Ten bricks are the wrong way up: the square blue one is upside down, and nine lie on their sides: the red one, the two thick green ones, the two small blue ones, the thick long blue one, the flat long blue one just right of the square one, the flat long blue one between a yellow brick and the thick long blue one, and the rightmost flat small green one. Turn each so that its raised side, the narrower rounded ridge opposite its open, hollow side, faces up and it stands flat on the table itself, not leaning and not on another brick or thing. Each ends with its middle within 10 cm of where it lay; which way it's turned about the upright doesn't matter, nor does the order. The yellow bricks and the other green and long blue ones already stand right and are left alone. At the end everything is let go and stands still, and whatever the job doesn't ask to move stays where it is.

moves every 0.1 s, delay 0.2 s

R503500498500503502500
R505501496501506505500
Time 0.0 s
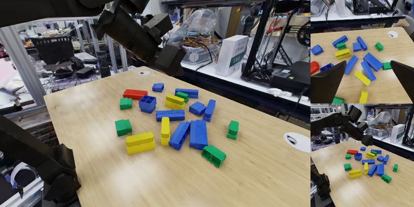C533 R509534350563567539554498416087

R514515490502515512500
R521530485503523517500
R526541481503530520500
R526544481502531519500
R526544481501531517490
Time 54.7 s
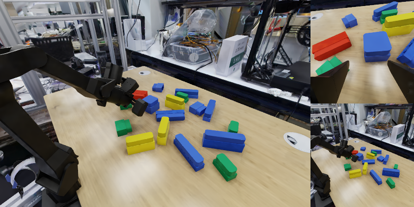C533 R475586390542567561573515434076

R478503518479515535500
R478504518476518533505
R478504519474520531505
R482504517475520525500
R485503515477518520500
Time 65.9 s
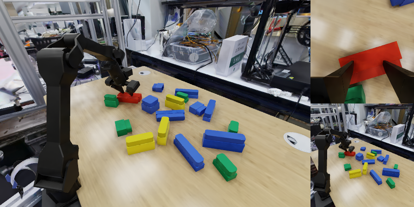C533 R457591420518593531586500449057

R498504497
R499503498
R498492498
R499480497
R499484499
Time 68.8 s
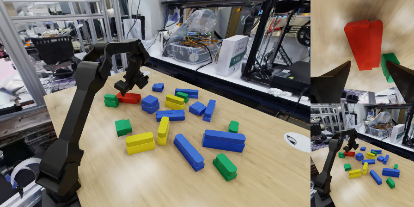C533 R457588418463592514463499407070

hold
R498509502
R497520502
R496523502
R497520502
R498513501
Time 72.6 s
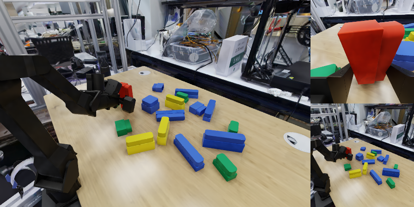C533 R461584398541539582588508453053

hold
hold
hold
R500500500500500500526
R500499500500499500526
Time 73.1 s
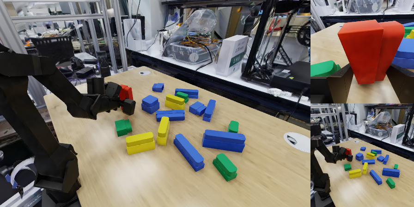C533 R461586397541539582588508453053

R499494497500500500516
R497490493
R493477485499500503500
R490467478499500505500
R492463480498502514500
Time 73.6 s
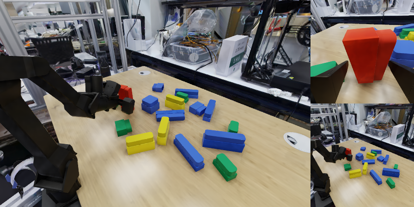C533 R460583396541539583588508453080

R495464483497504523500
R500471490493509533500
R502478495490512538500
R504485500489515539489
R505492502488516537489
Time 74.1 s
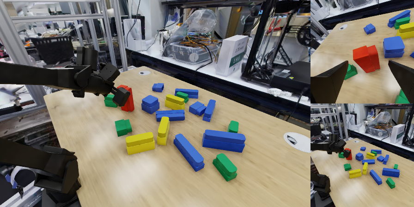C533 R458567388531559575575534442080

R506496505485519536491
R505498506483521537494
R505499507482523536489
R505501508481524534500
R504504508480525531495
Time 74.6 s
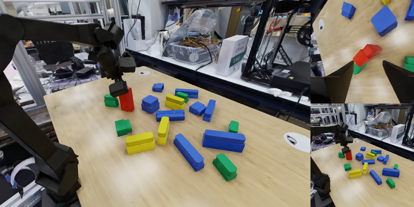C533 R461563390505587548521546414057

R503506508480525528500
R500513509481523525500
R498520511481522523500
R496521508488514514500
R495518505495505505500
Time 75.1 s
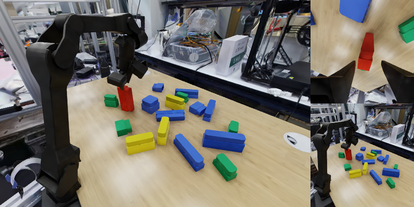C533 R462567394475595520466510407051

R497510503
R499502501
hold
hold
hold
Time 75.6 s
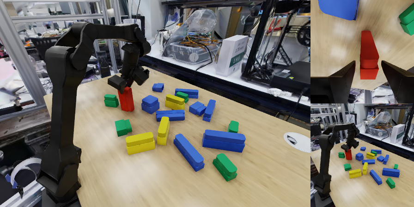C533 R461573396469594514457500410051

hold
R498510502
R496521503
R495523503
R496519502
R497512502
R499507501
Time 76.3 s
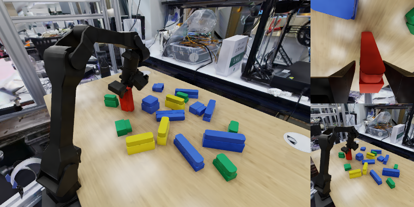C533 R459580397469594514458500409051

R499504500500500501471
R499503499500500501471
R499502500500500500485
R499501500500500500495
R500501500500500500495
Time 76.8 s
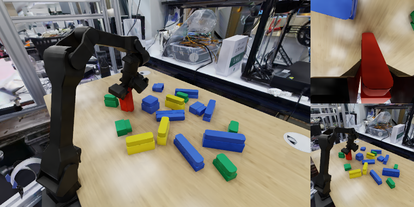C533 R459583397468594515457500410028

R500501500500500500495
R499501500500500501505
hold
hold
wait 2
R500493502501499498500
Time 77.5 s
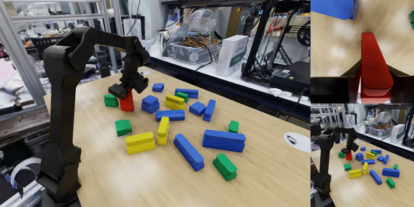C533 R459583397468594515457500410028

R500486503501497497500
R501483513507487489500
R501486522512478482500
R501493530515471475500
R502496533516471473500
R500499534515471472500
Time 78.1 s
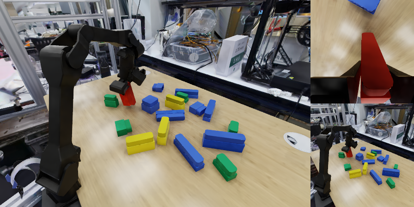C533 R459578401478596518473512404028

R501500533514472471500
R502502534513473469500
R502504534512474469500
R501505536512475467500
R500506538511476465500
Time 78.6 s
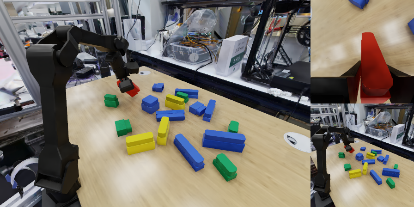C533 R459580420511590542541534415028

R500508536510480466500
R501510534509483468500
R501512527507488475500
R501512521505492480500
R500511511503496489500
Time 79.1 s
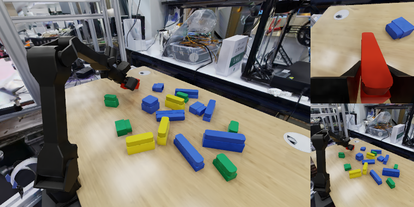C533 R459585438534568565583512445028

R501510504501498496500
R498515497500500499514
R497523492
R497519493500500500494
R500506498500500500483
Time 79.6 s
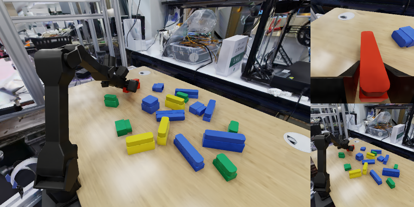C533 R459592441539560570587501451039

R500498501
R500497501
R501498501
R501498501
R501497501
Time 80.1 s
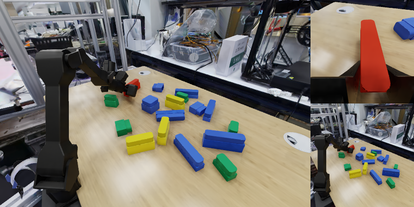C533 R458596439539560570587501451030

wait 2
R500501500
R500502500
R500502500500500500515
R500501500500500501515
R500494499499500501508
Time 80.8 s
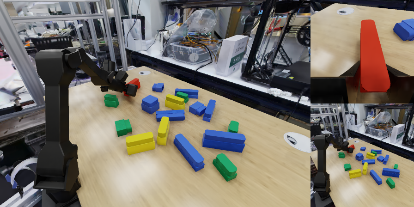C533 R458596440539560570587501451033

R500486499
R505466499499499500500
R509451499499498499500
R531457500495494499500
R551474501491490500500
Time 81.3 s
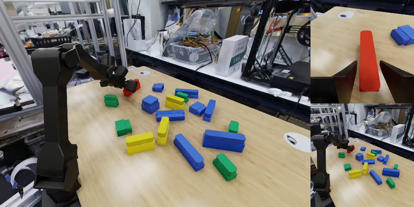C533 R459587440538561570587502451045

R564498502491488501525
R564513505492488501525
R557522507494489501520
R551522507496490501500
R534516507498493501500
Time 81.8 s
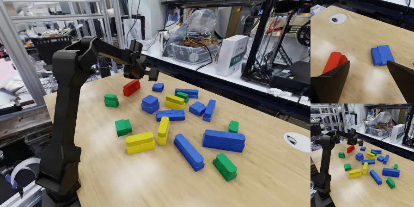C533 R483580441527568568593499464073

R522512504499496501500
R508505503
R503501501
hold
hold
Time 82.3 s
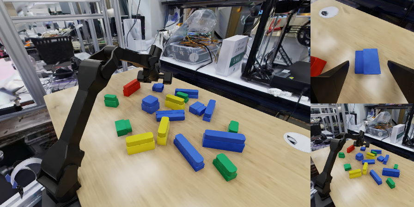C533 R499587444518571567597500474076

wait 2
R500510504500499500500
R501519508
R501523508
R502519507
R501510505
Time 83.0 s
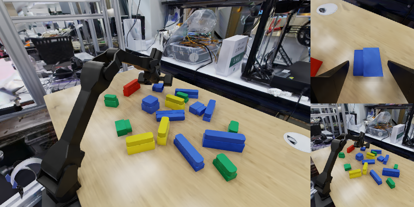C533 R499592445518572567597500475076

R500506504
R500503502501500500470
R500502501501500500470
R500501500500500500483
hold
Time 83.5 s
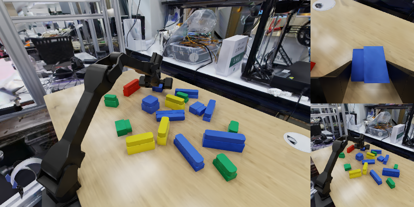C533 R499596447518571568597500475057

R500500500500500500495
R500500500500500500495
R500501500500500500505
R498494497
R495488493499499500500
R487479480500497500500
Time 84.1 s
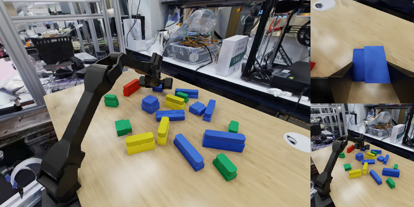C533 R499596447518571568597500475051

R479476468500495500500
R471477457499494500500
R469477453499494500500
R467480451499493499500
R467483450500493499500
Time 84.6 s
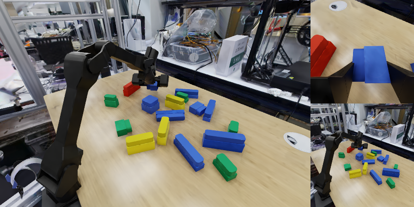C533 R490586433513572568598500481051

R467486449500493499500
R467490449500493500500
R467499450500493500500
R468507450500494500500
R474526462500495500500
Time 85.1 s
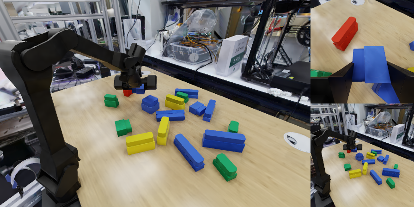C533 R474578408505572569600500493051

R483539474500497499500
R492540487
R497532496
R500520500
R500513499
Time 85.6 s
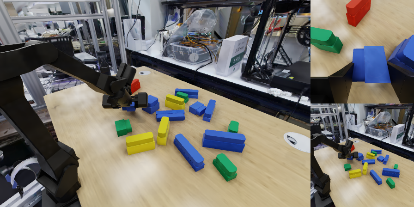C533 R465592393501572569600499499051

R500505500
hold
hold
hold
R500499500500499500517
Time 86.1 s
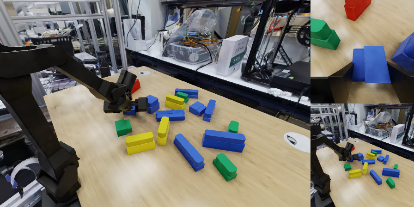C533 R464596393501572569600499499051

R500499500500499500517
R500490500500499500510
R500483500
R500475500493492490500
R499473499486485481500
